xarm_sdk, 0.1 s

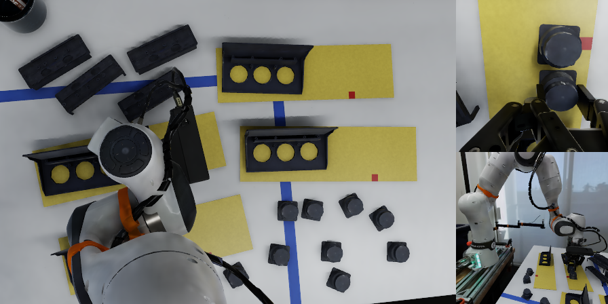R 493 163 29, -1 0 -100, -99 -11 1, 40. Camera 458 72 966, 5 -7 -100, -11 -99 6
arm.set_servo_cartesian([493.0, 163.4, 29.4, 179.3, 0.0, -83.4])
arm.set_gripper_position(391)

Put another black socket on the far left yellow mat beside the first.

arm.set_servo_cartesian([494.2, 166.4, 32.5, 179.6, 0.1, -83.3])
arm.set_gripper_position(9)
